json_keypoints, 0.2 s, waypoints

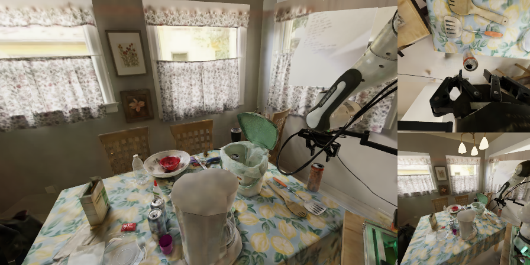R 268 -459 205, -5 -16 -99, 94 -34 0, 67. Camera 226 477 663, 64 -68 -36, -75 -66 -7
{"arm": {"points": [274.1, -439.1, 322.7, 226.9, -444.2, 204.3, 308.7, -473.3, 204.7]}}

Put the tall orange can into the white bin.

{"arm": {"points": [274.8, -439.8, 320.9, 227.4, -444.8, 202.5, 309.3, -473.9, 202.8]}}
